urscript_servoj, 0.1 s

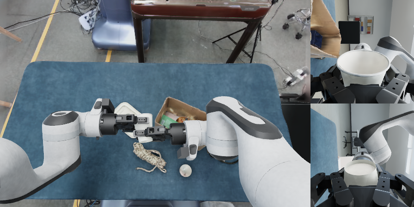R joints -10 3 10 -148 87 89 74, 383 7 272, -6 100 0, 0 0 100, 45. L joints 9 6 -12 -145 -93 93 16, 422 -21 272, 2 -100 1, 0 1 100, 85. Camera 252 -42 870, 39 -1 -92, 2 -100 1
servoj([-0.1692, 0.0480, 0.1727, -2.5867, 1.5180, 1.5481, 1.2961]) # right
rq_move(119) # right
servoj([0.1589, 0.0972, -0.2066, -2.5274, -1.6204, 1.6160, 0.2718]) # left
rq_move(1) # left

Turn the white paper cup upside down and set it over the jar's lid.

rq_move(120) # right
servoj([0.1905, 0.0947, -0.1699, -2.5331, -1.5638, 1.5800, 0.2722]) # left
rq_move(0) # left
